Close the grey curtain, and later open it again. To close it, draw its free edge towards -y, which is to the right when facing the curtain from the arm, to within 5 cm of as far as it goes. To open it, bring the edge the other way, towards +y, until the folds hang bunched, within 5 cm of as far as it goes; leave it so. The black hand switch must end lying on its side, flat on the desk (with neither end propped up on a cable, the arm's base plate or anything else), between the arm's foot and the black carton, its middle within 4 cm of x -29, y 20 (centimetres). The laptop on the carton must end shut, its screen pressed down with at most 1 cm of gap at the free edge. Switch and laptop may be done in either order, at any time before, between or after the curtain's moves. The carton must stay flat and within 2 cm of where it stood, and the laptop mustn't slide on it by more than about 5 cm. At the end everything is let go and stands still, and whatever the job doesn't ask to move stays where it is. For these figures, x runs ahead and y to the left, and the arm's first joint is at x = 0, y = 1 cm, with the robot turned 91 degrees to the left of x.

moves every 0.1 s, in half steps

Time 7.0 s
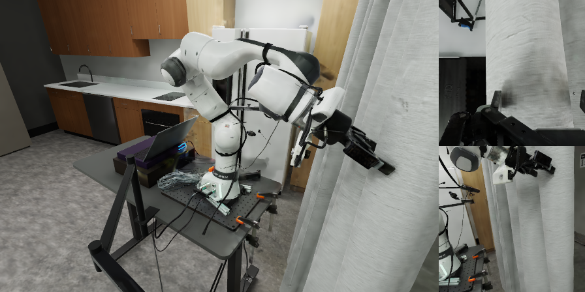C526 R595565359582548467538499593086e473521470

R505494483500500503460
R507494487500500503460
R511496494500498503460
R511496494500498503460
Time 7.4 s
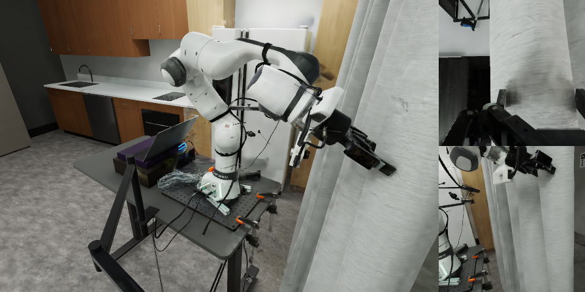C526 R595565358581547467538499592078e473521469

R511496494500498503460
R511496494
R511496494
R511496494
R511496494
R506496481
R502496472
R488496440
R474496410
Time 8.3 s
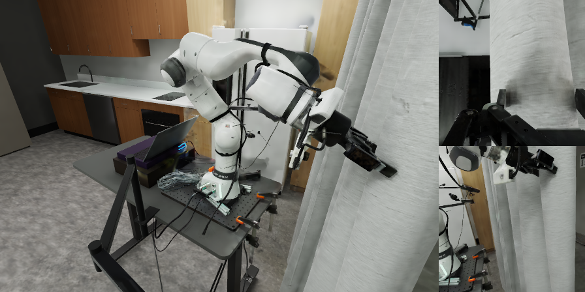C526 R593565355582547467538499592078e473522467

R457496373
R445496348
R440496335500500506490
R440496335502500507490
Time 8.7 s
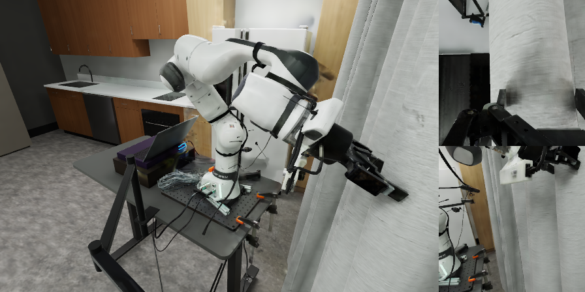C526 R584565335583545466538499592078e475524458

R448496353500500508490
R457496370502498510490
R469496398500498511490
R478496417500498511490
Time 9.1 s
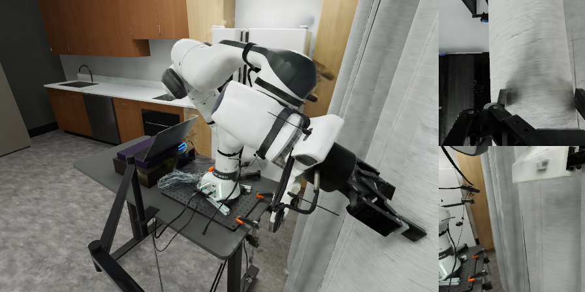C526 R575565315583545466539498592077e479527447

R486496438500498511490
R494496451500498511490
R499498463502496510490
R502498469500496508490
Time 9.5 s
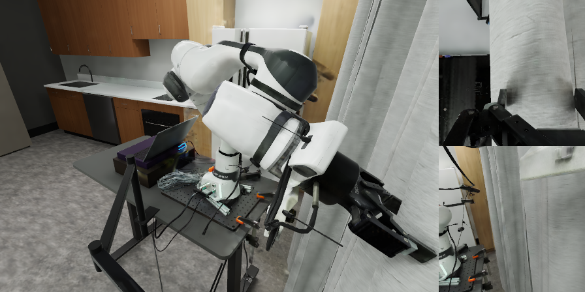C526 R571565308582546466539499592077e481528442

R505498477502496507490
R506496479
R509496478
R509496478
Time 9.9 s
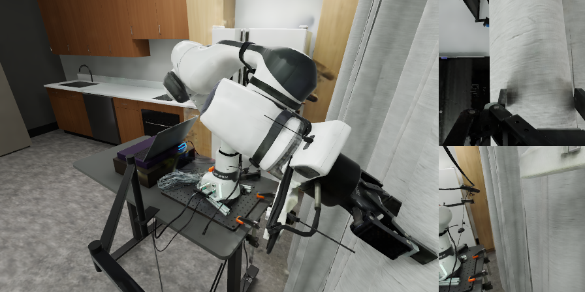C526 R571565308582548468537500593076e481529441

R509496478
R509496478
R509496478
R509496478
R509496478
R509496478
R509496478
R509496478
R509496478
R509496478
R509496478
R515496490
R520496502
R535496533
R549496565
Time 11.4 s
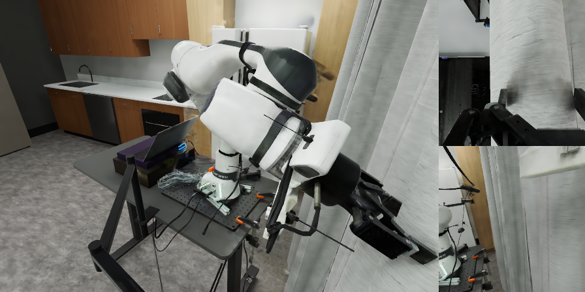C526 R571565309582547467537500593076e481528443

R568498606
R585498641
R594498661
R598498668
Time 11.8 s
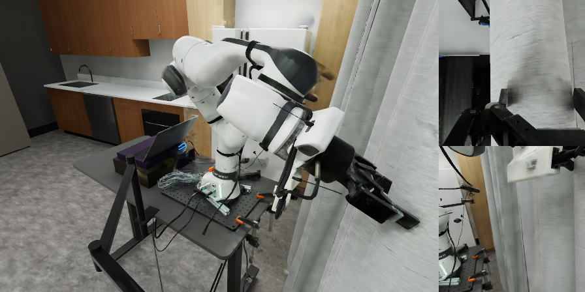C526 R578565325582547466538500592075e478524453

R600498675
R603496680
R606496683
R609496688
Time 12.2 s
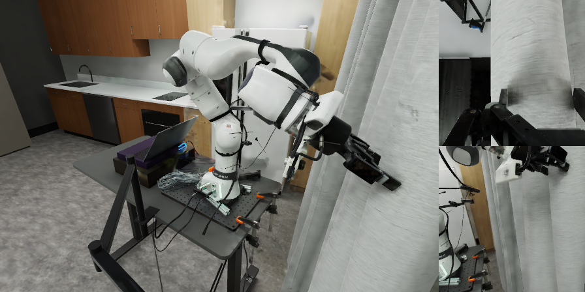C526 R589565348580549466539501592075e476520467

R611496693
R612496694
R612496694
R612496694
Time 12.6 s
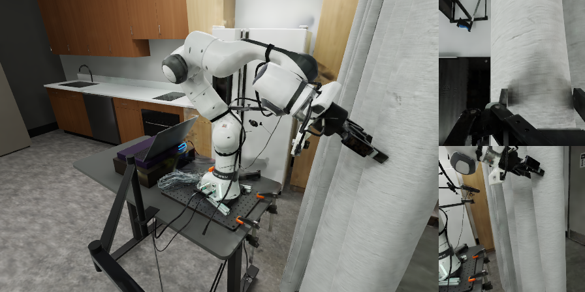C526 R600565373581548466539501592074e473520478

R612496691
R610496690
R610496687
R610496684
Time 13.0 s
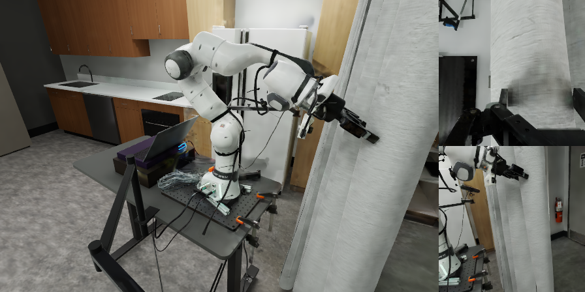C526 R613565400581548466539501592074e473520487

R607496681
R607496679
R601496665
R595496651
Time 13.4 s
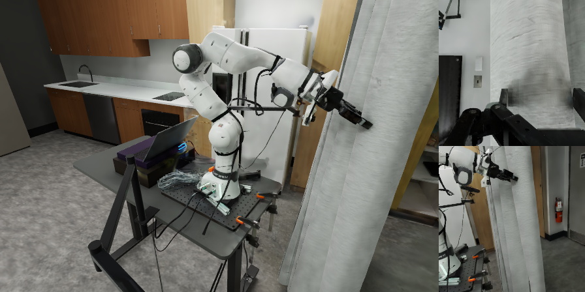C526 R624565426582548467537501593074e476520497

R581494621
R572494596
R559494571
R553494555
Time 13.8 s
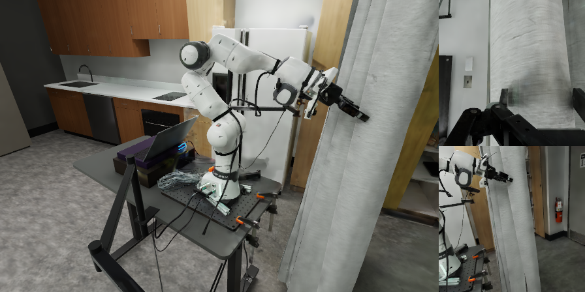C526 R631565442582548467537501593073e480520505

R547494541
R544494535
R539494525
R538494521
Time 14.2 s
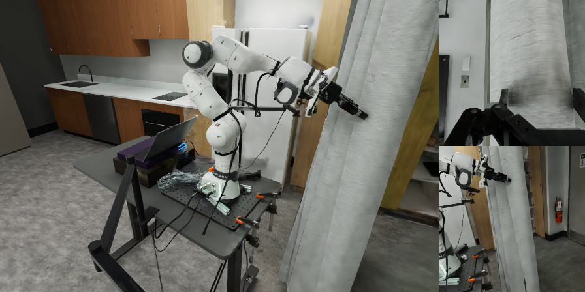C526 R634565447582548467537501593073e481521508

R535494516
R533494511
R533494511
R532494510
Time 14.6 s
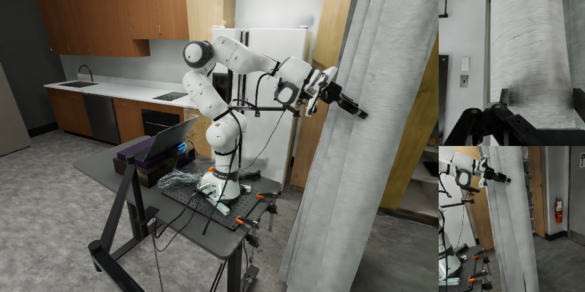C526 R634565449582548467537501593073e481521509

R531494507
R530494506
R530494503
R530496503
R530494503
R530494503
R530494503
R528496502
R528496502
R528496502
R528494502
R528494502
R528494502
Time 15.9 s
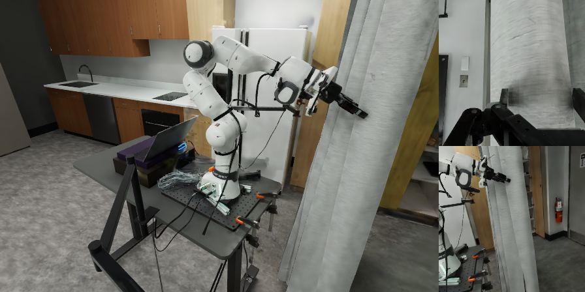C526 R635565449582548467537501593073e482521510

R514494499501502501514
R499494499501502501514
R489494503501500501514
R479496508501500501508
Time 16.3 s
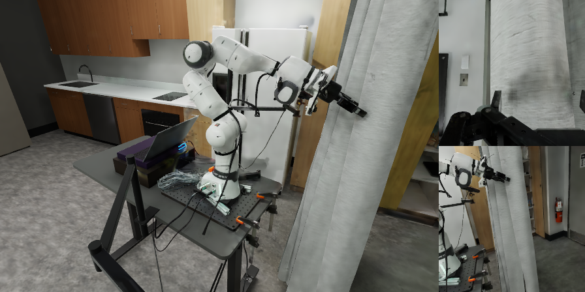C526 R634564449582546467537501593087e480522510

R453502519503492503500
R428510531503484503500
R408512543504466504500
R399510553504452504500
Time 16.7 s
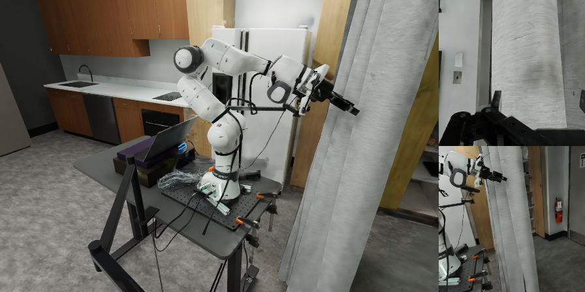C526 R627563452585546473529502596087e469527506

R402508559504436504500
R409506563504428501500
R420504565503420503500
R430502566503418503500e416584414
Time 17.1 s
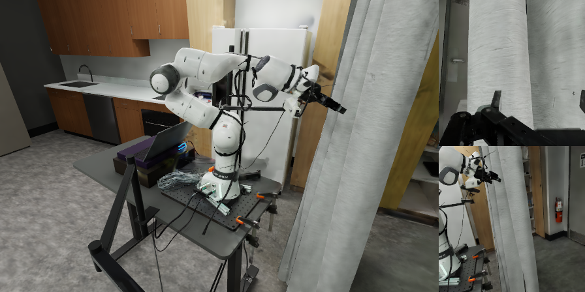C526 R615563459588547505494500600087e450539490

R440498567502418504500e449558423
R447492566499418504500
R456482568496418507500
R463478569496418510500
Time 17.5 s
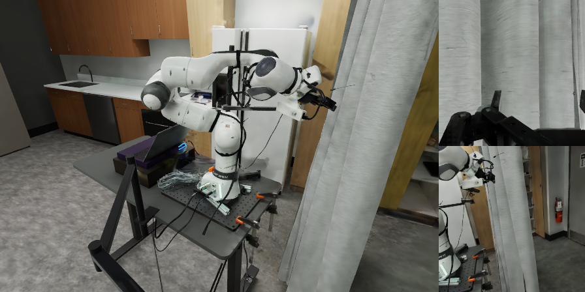C526 R606563470578547541454499589087e444546478

R470476579493418513500
R476476584491420516500
R485476598485422522500
R490476608481422523500
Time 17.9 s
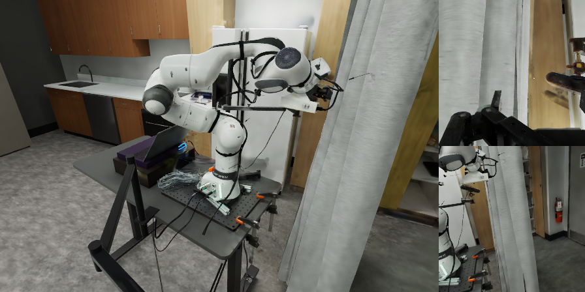C526 R601558486554551568422499562087e449544462

R492474623474424525500
R492472632468426525500
R487466643464432524500
R483464651458436521500
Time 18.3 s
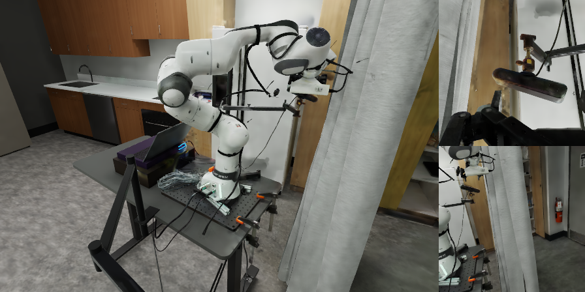C526 R596552509522561576404498529087e464534452

R469462648454442517500
R457460643450450516500
R438460620451460515500
R423460601452470510500
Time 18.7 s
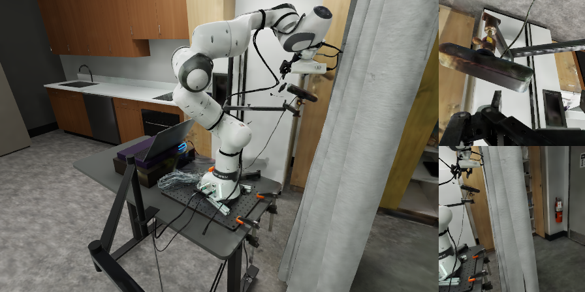C526 R587546533499575566400498501087e476525453

R397462573455480507500
R376462554455486505500e490492532
R353466530458492502500e464512518
R338472513457494499500
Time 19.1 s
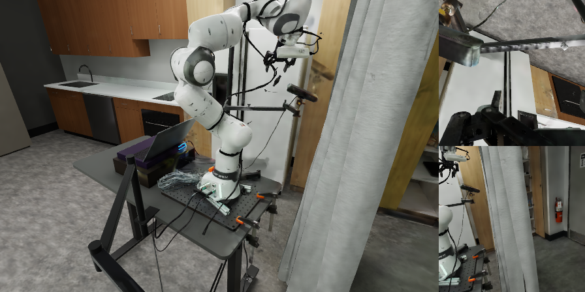C526 R567540545491586551401497488087e476524455

R330482492460498496500
R325488480462498494500
R325498471464498494460
R325506466466496493460
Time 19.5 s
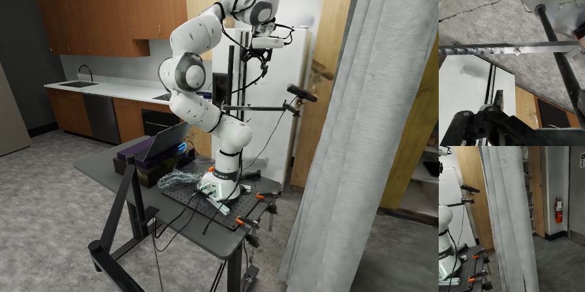C526 R539538545491593537402498480079e467531452

R329516461467490491460
R332524461467486491460
R333536462468478490460
R334546464470472491460
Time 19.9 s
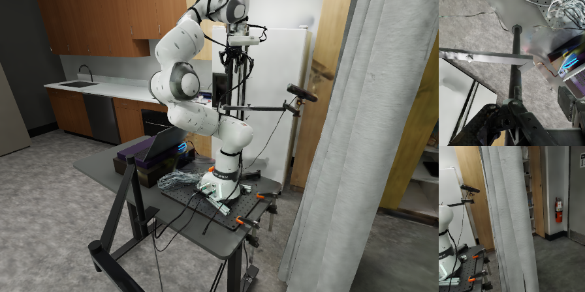C526 R512541540493597523406501466041e462539446

R335558467471464490460
R336568468471460490464
R340580469471454487473
R347588470473448485483
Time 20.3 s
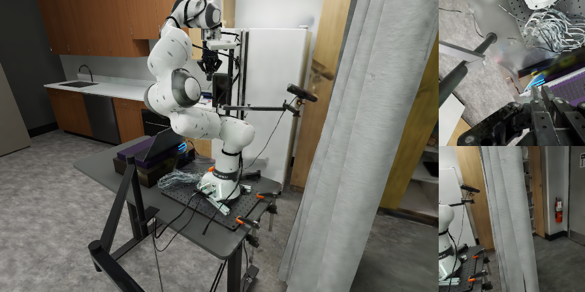C526 R486550537495599509418501443004e462545438

R353594473475446483493
R358598477478444482500e495534473
R378592482481452482500
R398584487485458484500
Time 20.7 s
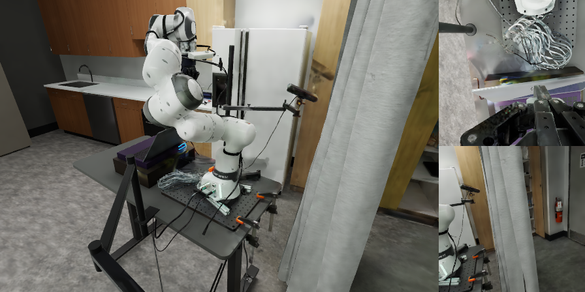C526 R462563533503600499440501420000e463550432

R432564494488472486500
R455546502493482490500
R480526506496492496500
R495514509
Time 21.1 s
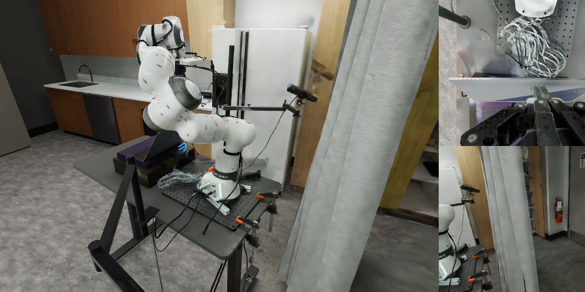C526 R454570532508600497451501413000e462552431

R502506507
R505506507
R505504507499506499500
R505504507499506499500
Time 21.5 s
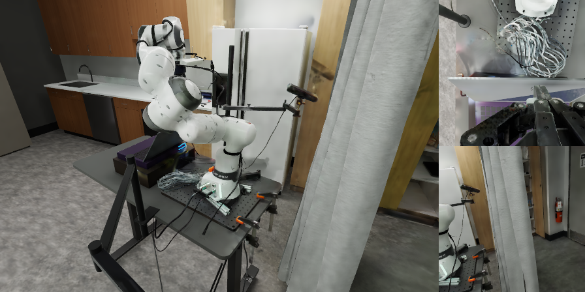C526 R454571532507600497451501413000e462552431

R503502506
R502502504
R500500506
hold
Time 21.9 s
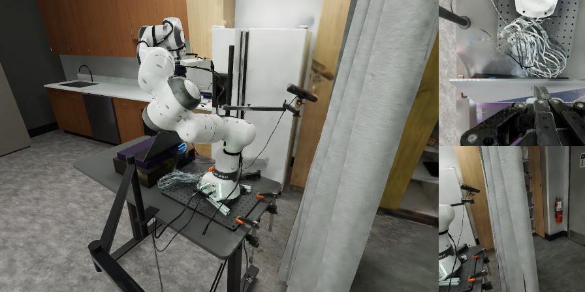C526 R455571533508600496450500413000e462552431

hold
R497496500
R496496499
R496496499
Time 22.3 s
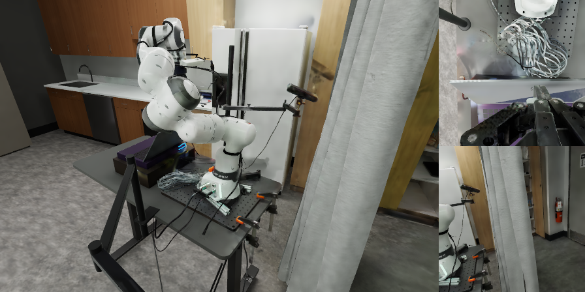C526 R455571533508600496449501414000e461552432

R496496499
R497496497
R499498499
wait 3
R504514498500500503500
R510528498500498506500
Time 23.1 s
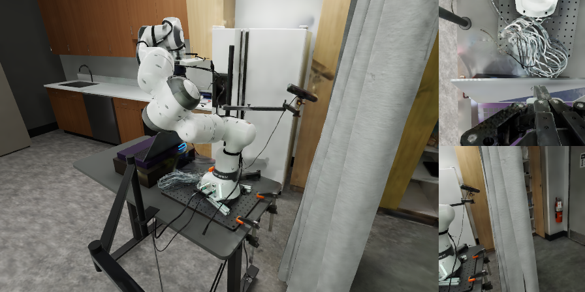C526 R455571533508600496449501414000e462553431

R523558499503498508500
R533584500506498511500
R544624500510496515500
R549652497516494518500
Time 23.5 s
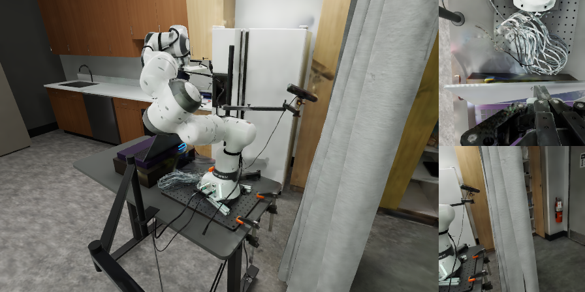C526 R457581534501600495448497415000e463555428

R544666497518494516500
R539666496519496512500e544600418
R530646500517496508500e548582427
R523628502516496504500
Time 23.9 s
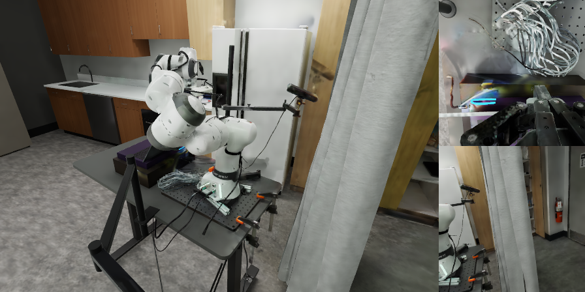C526 R459603534494600499449496414000e467564420

R507594507513496504500
R496570516510498501500e526520475
R484540523508500500500e514498491
R476520526506500500500
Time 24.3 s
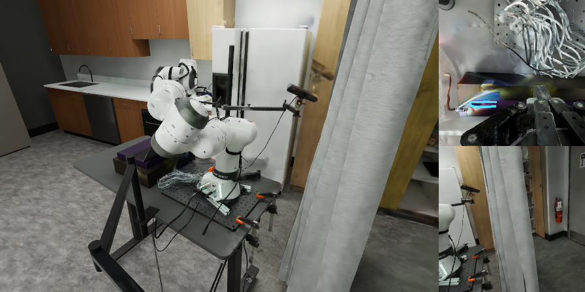C526 R457613536493600503450499413000e470567417

R461502530
R447486533
R429468544
R412452557
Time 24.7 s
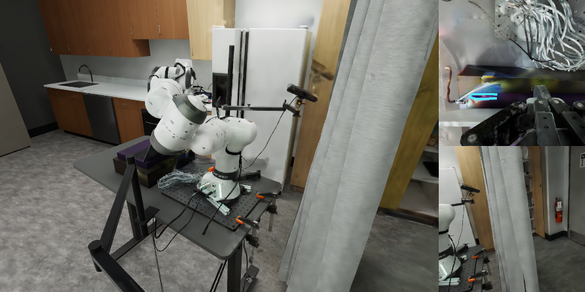C526 R452611539494600504450500413000e468564420

R385442574
R366438583
R351446591
R345458594
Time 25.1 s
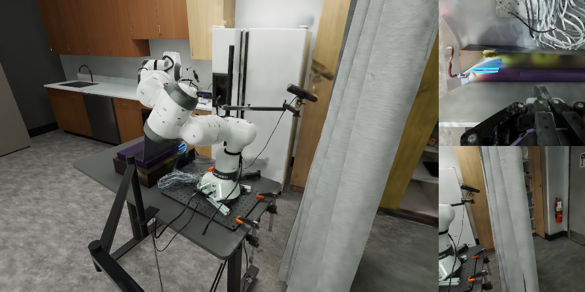C526 R437604548495600504450501414000e461557429

R342478594e454428605
R342496594e456438606
R346518589
R348532588500498506500
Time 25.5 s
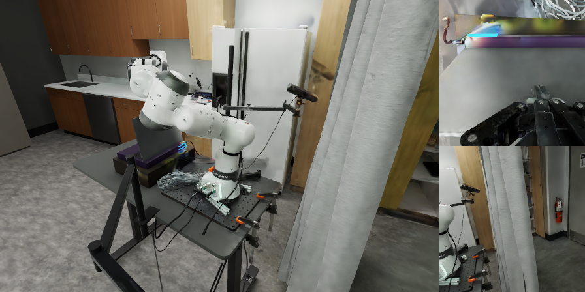C526 R418605560496600504450501413000e453551443

R353550585502498507500
R360566580502498507500
R373586573
R385602565
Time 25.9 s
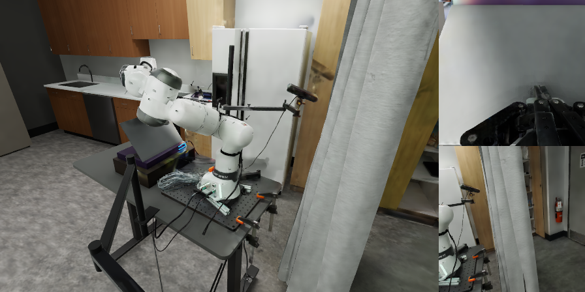C526 R399615570493600504450500413000e446551455

R402618556
R414630549
R435630538
R450628530e465552538
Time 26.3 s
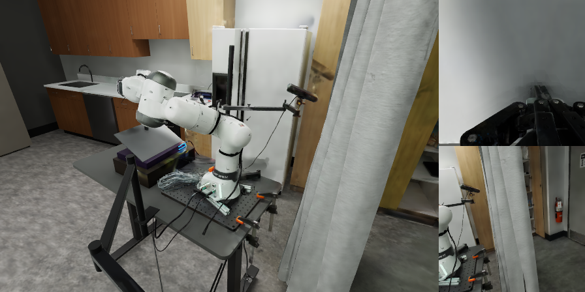C526 R388631576490600502451497413000e441555464

R468614522504500496500e470550524
R479602516505502494500
R489584512504502493500
R495574509504500493500
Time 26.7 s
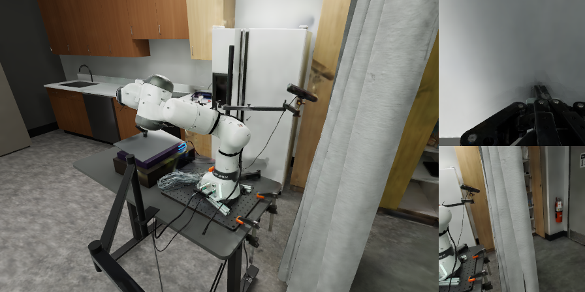C526 R384642578490600503450498413000e438559467

R499562507503500494500
R502556507503500494500
R503548506503500494500
R506544505503500494500
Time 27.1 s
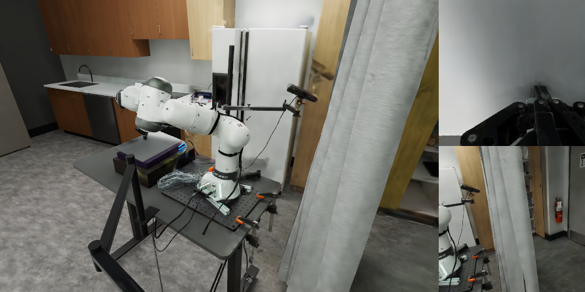C526 R383646578491600503450497413000e437561468

R506542505504498496500
R506542505504498496500
R506538505504498496500
R509536505504498493500
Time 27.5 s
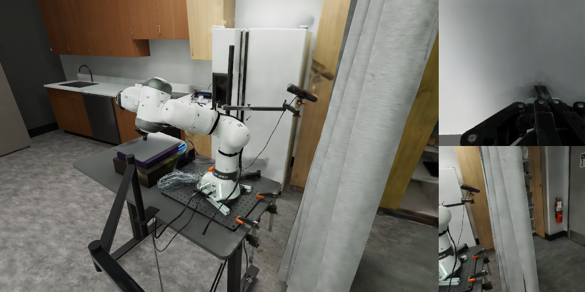C526 R383647578490599503450497414000e437562468

R509534505503498494500
R509532505503498494500
R509530505503498494500
R509524505503498494500
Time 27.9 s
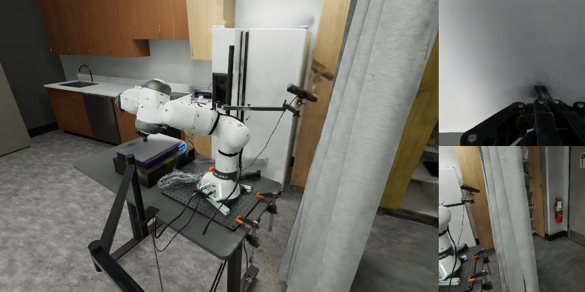C526 R383650578491600503450498413000e436563468

R509514505
R500500500500500500500
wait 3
R500504500
R500506500
R500510500
R500512500
R500512500
R500512500
R500512500
R500512500
R500512500
R500512500
R500512500
R500512500
R500512500
R500512500
R500512500
R500512500
R500512500
R503494500
R504476498
R523444496499498499500
R541412494496498499500
R576372486491496497540
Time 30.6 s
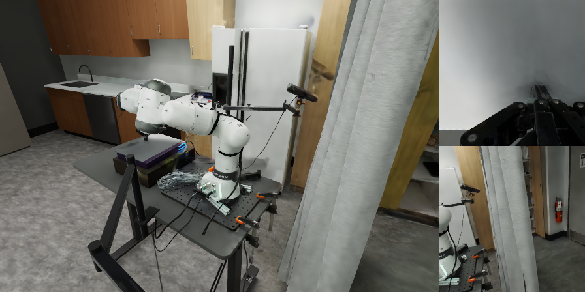C526 R385646579493600504450500413002e437562467

R604342476489494498540
R626332461483494501540
R638334448479496502540
R649348436476498502540
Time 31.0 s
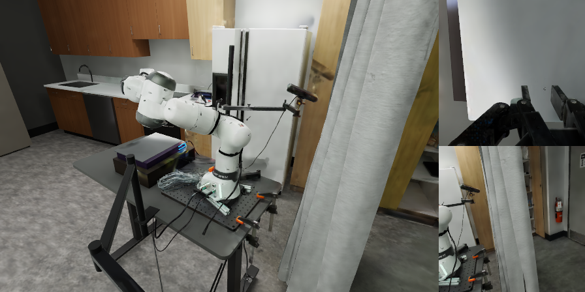C526 R401625578497600501451500413035e441554464

R653360432475500504540
R657372425475502504540e591392464
R658380420476504505539e591404461
R658390409478508507530
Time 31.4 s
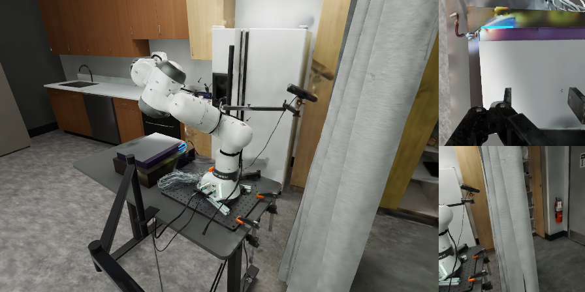C526 R422605572499600495449495414071e450544459

R659400402478512507521
R659414394480520506512
R658424385482526505500
R658440377485534508500
